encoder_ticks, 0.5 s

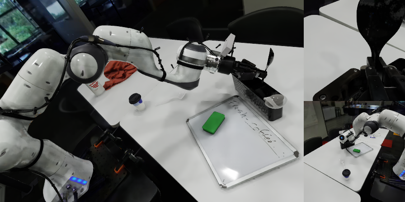R joints -7 71 -19 -64 -79 141 -67, 773 -382 153, 29 -86 -43, -90 -39 17, 13. Camera 215 -632 684, 29 73 -62, 66 -62 -42
1971,2858,1837,1325,1150,3650,1291,13

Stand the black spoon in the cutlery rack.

1972,2858,1840,1325,1153,3640,1285,42
